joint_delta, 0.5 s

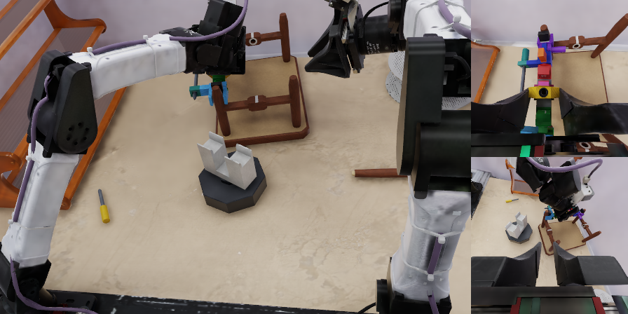R joints -4 95 80 -38 -76 -67, 383 -169 254, 20 96 -20, 96 -15 24, 26. L joints -36 134 116 -21 -43 -17, 546 47 135, 85 23 -48, 16 -97 -18, 60. Camera -250 -196 701, 65 21 -73, 14 -98 -16

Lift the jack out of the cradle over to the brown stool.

R500500500500500500501 L504500476530501502486
